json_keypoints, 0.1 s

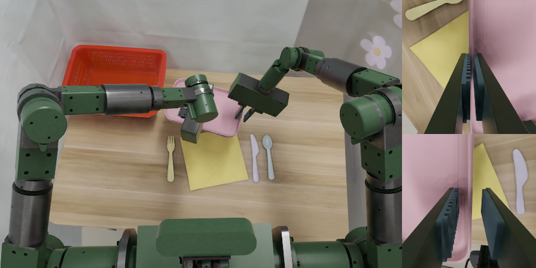R 434 -127 176, -12 30 -95, -31 -92 -25, 21. L 391 10 194, 3 -1 -100, 95 -32 3, 4. Camera 1 14 1176, 35 -1 -94, -2 -100 0
{"right": {"points": [448.3, -162.5, 289.3, 440.4, -108.3, 180.6, 427.6, -145.7, 170.6]}, "left": {"points": [388.2, 11.5, 313.9, 402.7, 6.5, 194.3, 380.2, 14.0, 193.6]}}

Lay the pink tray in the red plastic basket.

{"right": {"points": [448.5, -163.7, 293.6, 440.6, -109.8, 184.7, 427.8, -146.9, 174.8]}, "left": {"points": [388.1, 11.6, 313.9, 400.9, 7.1, 194.3, 382.0, 13.4, 193.7]}}
